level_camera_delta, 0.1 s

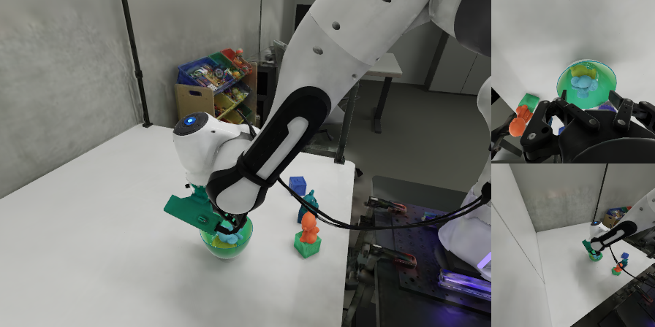R -60 522 521, 12 97 23, -85 -2 52, 88. Camera 641, 0 53 85, 100 0 0

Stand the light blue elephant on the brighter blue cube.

R500530507499500500499
